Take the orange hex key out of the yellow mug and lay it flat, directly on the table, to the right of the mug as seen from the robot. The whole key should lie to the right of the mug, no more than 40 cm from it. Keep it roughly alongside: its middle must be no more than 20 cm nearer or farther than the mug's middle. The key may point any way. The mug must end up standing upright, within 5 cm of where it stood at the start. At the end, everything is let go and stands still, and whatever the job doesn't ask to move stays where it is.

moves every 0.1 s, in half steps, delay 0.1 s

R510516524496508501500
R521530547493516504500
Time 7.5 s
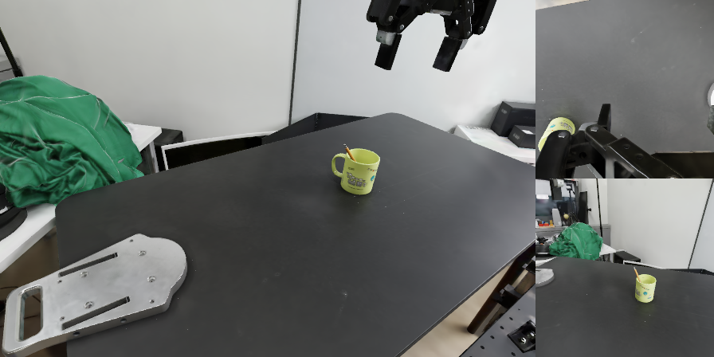C534 R543523342492600499408492463088e615444243

R521532550491518506500
R526540561489522506500
R525544568486526508500
R526546578484530510500
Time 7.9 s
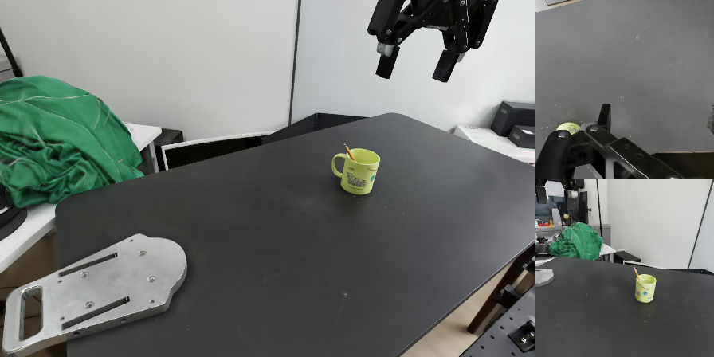C534 R547528348490599496405490470088e612442247

R519534565487524510500
R518534570486526508500
R516534574486526508500
R519540582484530510500
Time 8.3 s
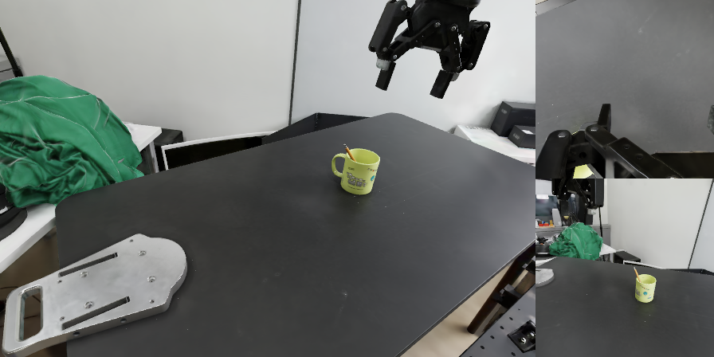C534 R551535357486599492403485483088e608439256

R516530568487524507500
R518534572486528508500
R516536577484530510500
R519540582484532510500
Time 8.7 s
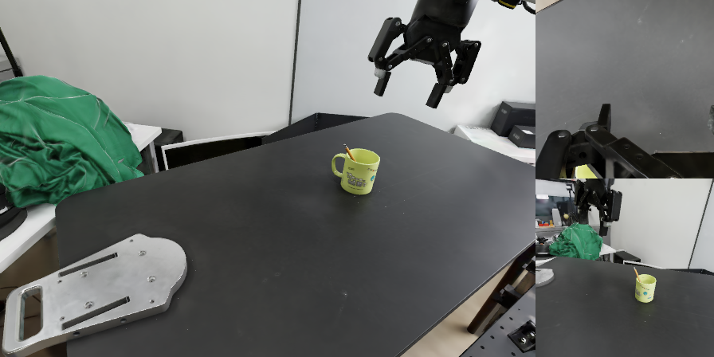C534 R554541366481597488402480497088e603437266

R523546587483536511500
R524548591482538510500
R520544584483536508500
R520544587482538510500
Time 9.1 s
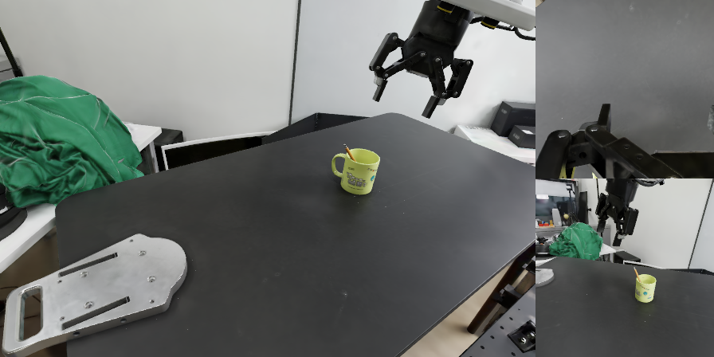C534 R558548376474595484404476515088e599437278

R520546589480540511500
R516538577483534508500
R519542579482538510500
R517542581477542511500
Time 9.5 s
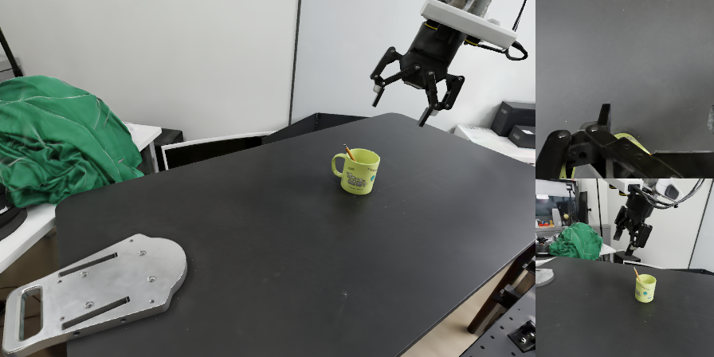C534 R562555386466592482409473533088e595439292

R512530564482534510500
R513534565479536510500
R512534567476540512500
R512536569472546514500
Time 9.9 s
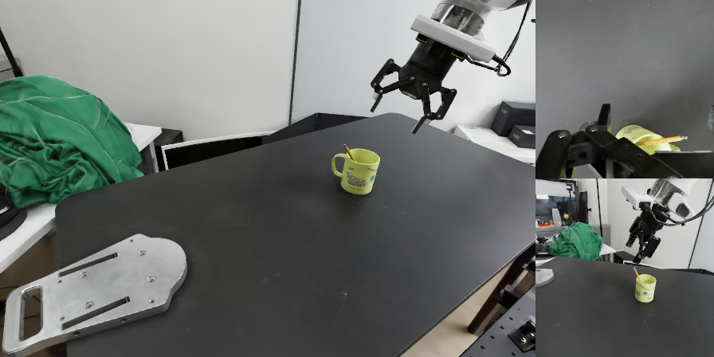C534 R564561395459589482418472551088e592442303

R515540572470550515500
R513540571470550515500
R511540568470550515500
R505534562472550517500
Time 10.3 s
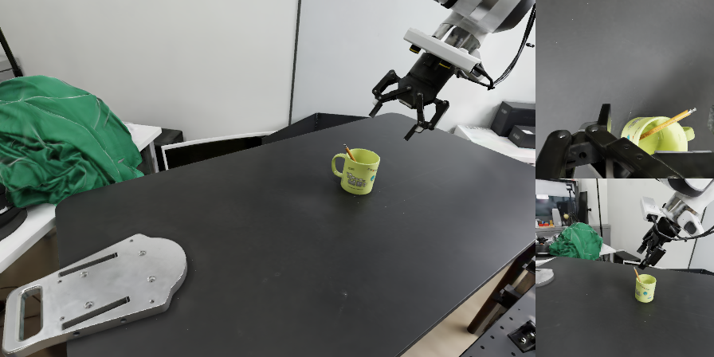C534 R566568404448584483435475572088e591448314

R504530558470550518500
R499526551470550518500
R499522545472548517500
R497512534479536512500
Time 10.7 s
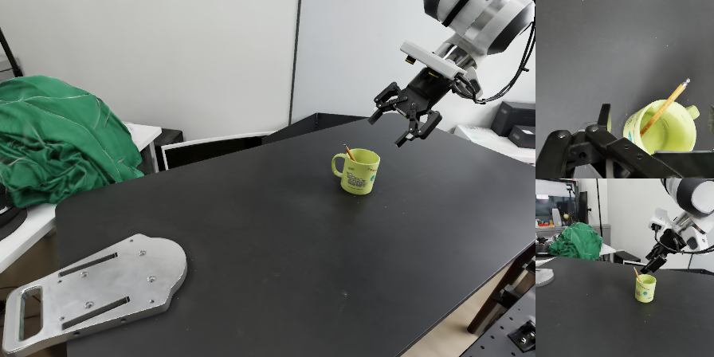C534 R567575411439578487457481588088e591453322

R494506528479534512500
R491502525480534514500
R491500523480534514500
R491502520480534514500
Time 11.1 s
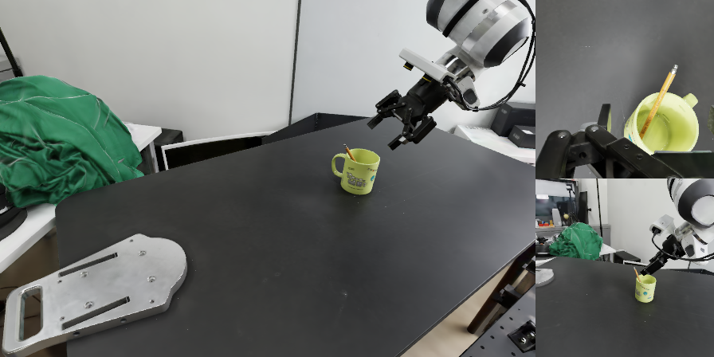C534 R567578414433574492474487596088e592456326

R490504518480536514500
R491504514481532513500
R490502510483530511500
R490502507483530511500
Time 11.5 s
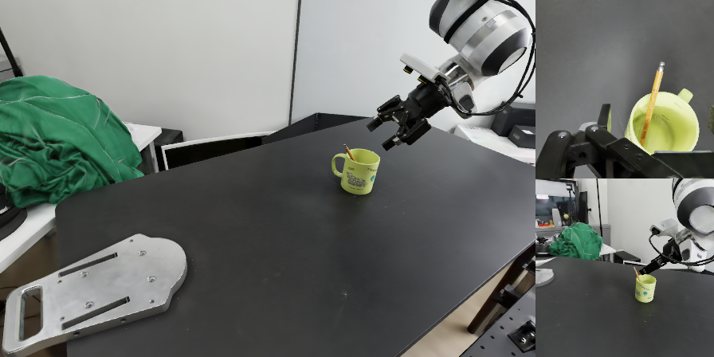C534 R566580416429570496489494599088e592458327

R493498504489524508500
R496496504491516506500
R499494504496510504500
R500494506497508503500
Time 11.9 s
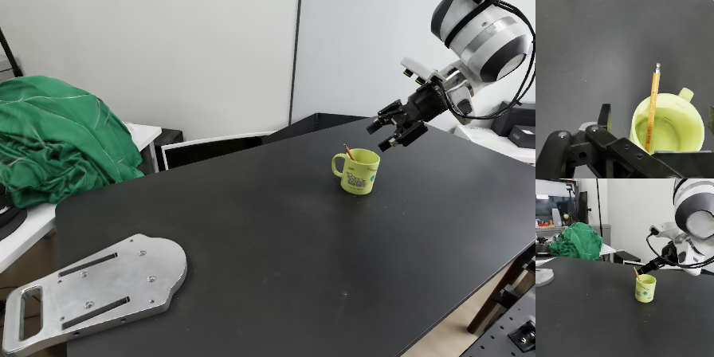C534 R565580416426568499498499600088e592458328

R500494506497508503500
R500494506497506503500
R499494504
R499494501
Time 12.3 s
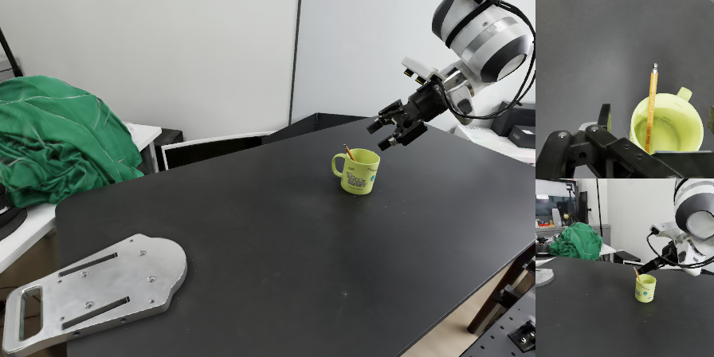C534 R565580417426567500500500600088e592458328

R499496501
R499496501
R499496501
R500496500
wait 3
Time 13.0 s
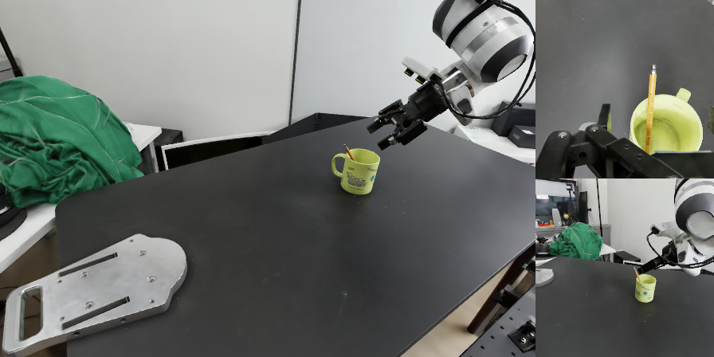C534 R565580417426567500501501600088e592458328

hold
hold
hold
hold
R486512500500500500484
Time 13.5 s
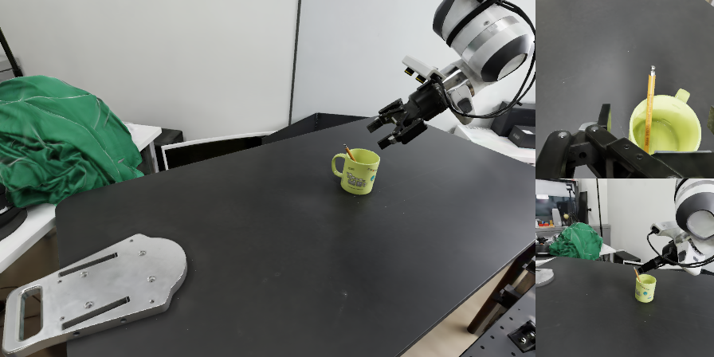C534 R565579417425567500501501600088e592458327

R470522501500500500484
R459532501500500500467
R458538502501500499477
R462542504500500497481
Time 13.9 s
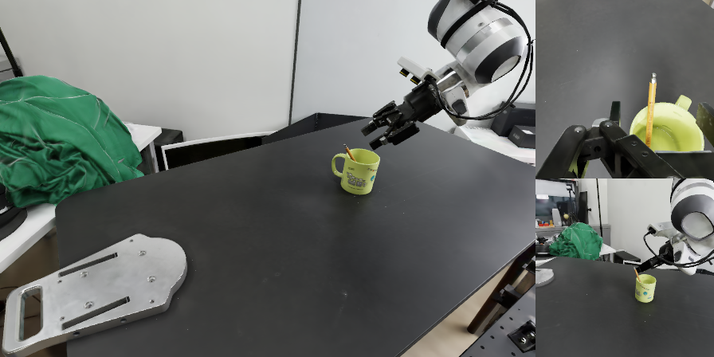C534 R561580417425566501501500600069e592458328

R475534503500498497486
R479532504501498499483
R483528505501498499487
R483528505501500499489
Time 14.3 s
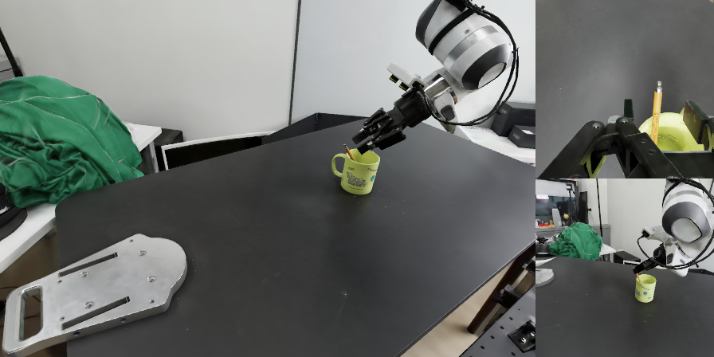C534 R557584417426567500501501600046e590459329

R482528507
R484526507
R484526507501498499494
R484526507501498499494
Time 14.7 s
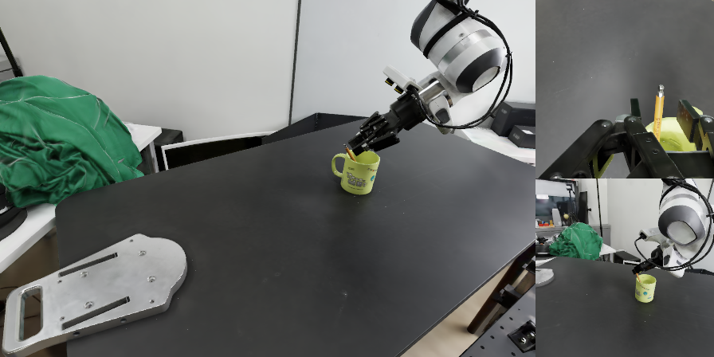C534 R555585417426567501502501600039e589460329

R487524507503498500495
R490522507
R494518508
R497516508
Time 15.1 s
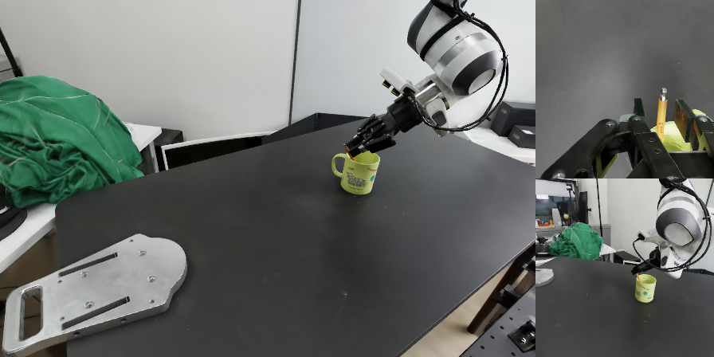C534 R553587416425567500502502600033e589461330

R497516508
R497516508
R497514508
R499512507
R500508506
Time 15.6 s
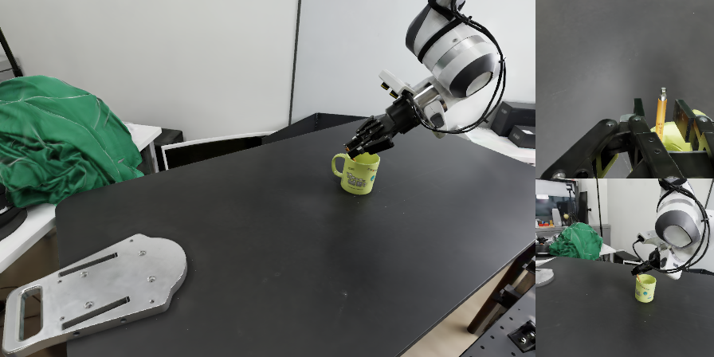C534 R553588417425567501502501600033e589461331

R503502503
R504498501
R503496500
R501496499
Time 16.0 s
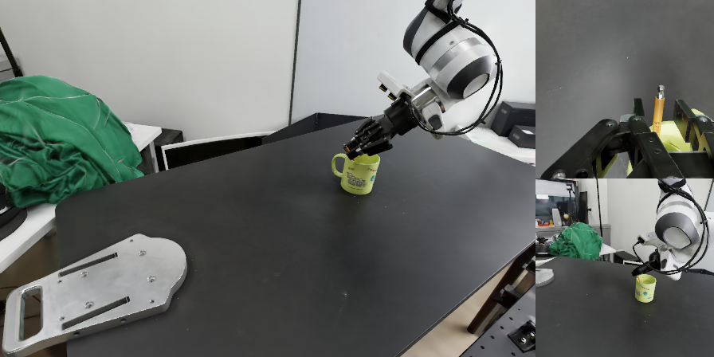C534 R553589418426567501501500600033e588462332

R500496497
R499498496
R499498496
R499498496
R499498496
R499498496
R499498496
R499498496
R499498496
R499498496
R500498497
R500498497
R500496497
R500496497499500501467
R500496497500500500467
